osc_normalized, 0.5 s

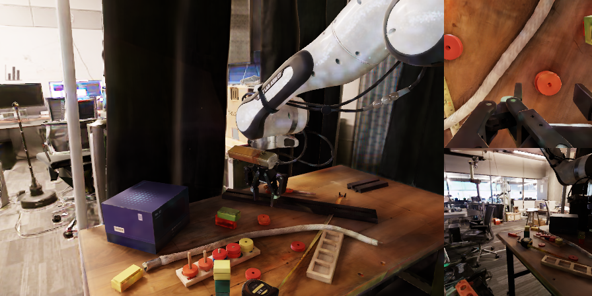R 624 -158 88, 1 2 -100, 100 6 1, 56. Camera 121 479 461, 71 -66 -25, -69 -73 -3

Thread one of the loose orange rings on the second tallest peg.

[0.015, -0.037, -0.052, -0.007, 0.000, -0.012, -0.34]
